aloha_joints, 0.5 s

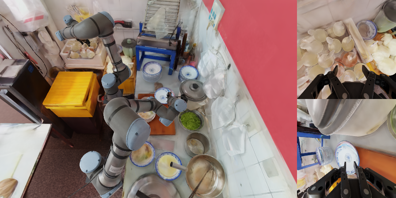R joints -45 -121 -103 -19 125 42, 474 194 114, -13 67 -73, 14 -72 -68, 30. L joints 51 -104 -99 -63 75 75, -323 828 175, 12 23 -97, 90 -43 1, 84. Camera 321 -504 1091, 0 58 -81, 100 1 0
[0.892, -1.818, -1.731, -1.101, 1.317, 1.317, 0.95, -0.782, -2.106, -1.804, -0.327, 2.176, 0.736, 0.34]

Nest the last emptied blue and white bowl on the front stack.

[0.892, -1.818, -1.731, -1.101, 1.317, 1.317, 0.95, -0.831, -2.077, -1.885, -0.290, 2.185, 0.711, 0.34]
